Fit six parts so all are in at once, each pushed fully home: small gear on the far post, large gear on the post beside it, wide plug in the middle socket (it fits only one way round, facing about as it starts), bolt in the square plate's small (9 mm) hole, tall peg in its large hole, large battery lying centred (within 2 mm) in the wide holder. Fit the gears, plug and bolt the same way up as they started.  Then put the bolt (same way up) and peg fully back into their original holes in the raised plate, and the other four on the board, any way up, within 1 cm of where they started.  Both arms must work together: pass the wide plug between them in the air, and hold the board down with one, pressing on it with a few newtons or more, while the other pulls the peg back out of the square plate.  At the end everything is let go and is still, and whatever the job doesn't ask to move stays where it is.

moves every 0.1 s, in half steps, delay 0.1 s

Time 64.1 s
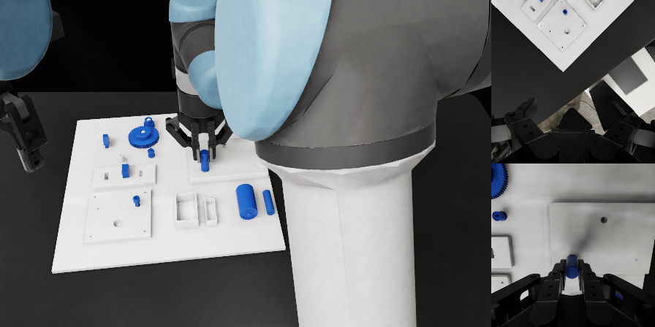C545 R479663413500600499599500513014 L428605353498600499577501436085

R498474505
R496470506
R491456500
R485446491
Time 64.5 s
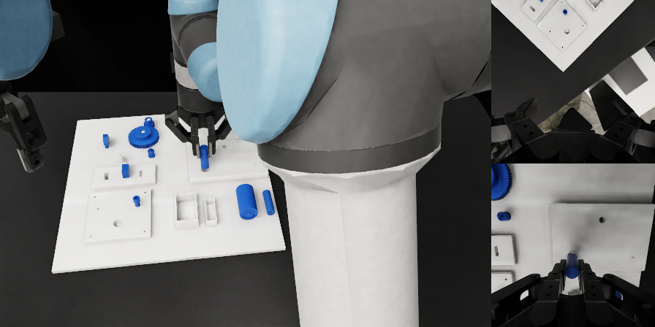C545 R479660413500600499599500513014 L428605353498600499577501436085

R477436484
R471436480
R464436475
R463438471
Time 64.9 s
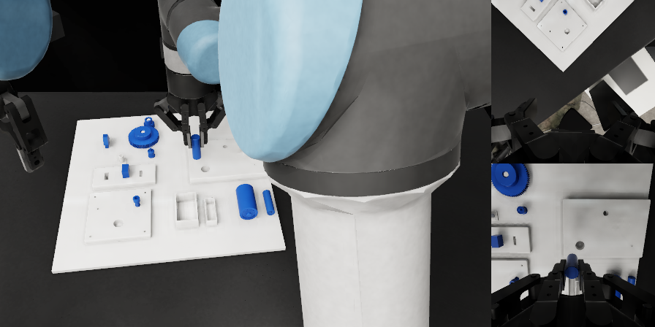C545 R475650409500600499599500513014 L428605353498600499577501436085

R474456481
R489476494
R497492503
R497492503
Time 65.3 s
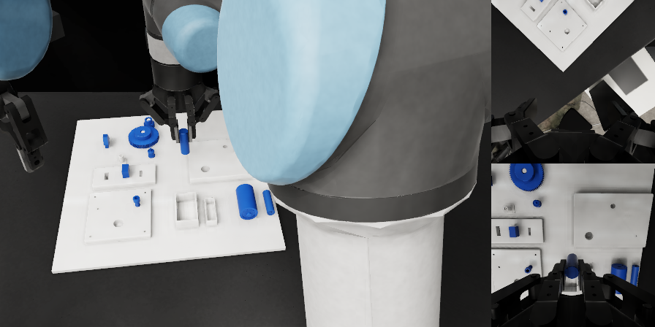C545 R471645406500600499599500513014 L428605353498600499577501436085

R497492503
R498494501
hold
hold
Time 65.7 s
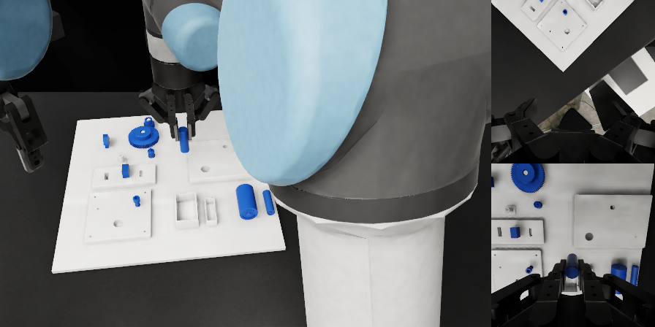C545 R471644406500600500599500513014 L428605353498600499577501436085

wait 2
R461520472
R382566405
R319606336
R342600337
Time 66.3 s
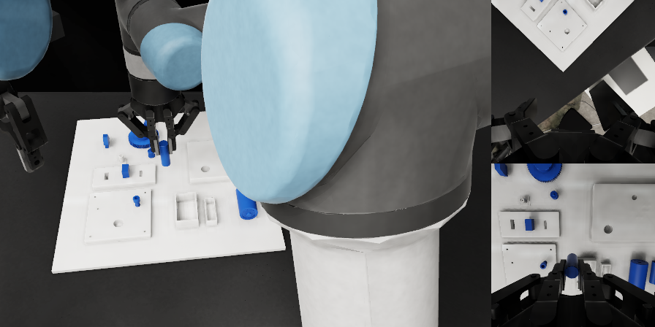C545 R458650397500600500599500513014 L428605353498600499577501436085

R420558407
R482522471
R503508497
R504508498
